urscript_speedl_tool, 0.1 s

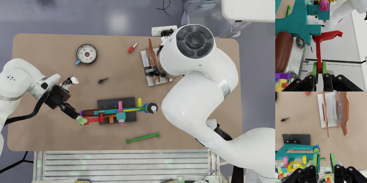R 126 688 123, -1 100 0, 99 1 14, 25. L -171 804 -53, 76 10 -64, 14 -99 1, 7. Camera 1020, 6 99 8, 100 -6 0

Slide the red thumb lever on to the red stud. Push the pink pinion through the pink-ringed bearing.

speedl(in_tool([0.000, 0.000, 0.000, 0.00, 0.00, 0.00]), a=5) # right
rq_move(176) # right
speedl(in_tool([0.020, -0.002, -0.021, 0.00, 0.00, 0.00]), a=5) # left
rq_move(255) # left
